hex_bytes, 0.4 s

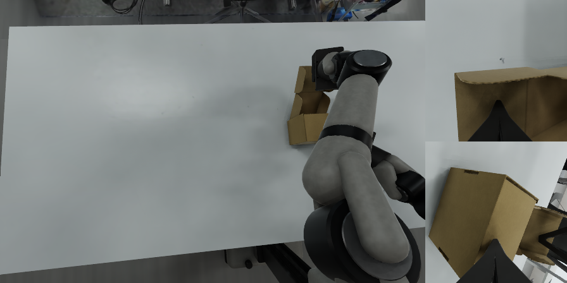R 369 514 85, -39 70 59, -38 -71 59, 0. L 354 523 258, 29 94 16, 6 15 -99, 0. Camera 624, 7 99 13, 100 -7 0

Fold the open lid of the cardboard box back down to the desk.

800800800800800800FFF7B979D91586788C82BFFF
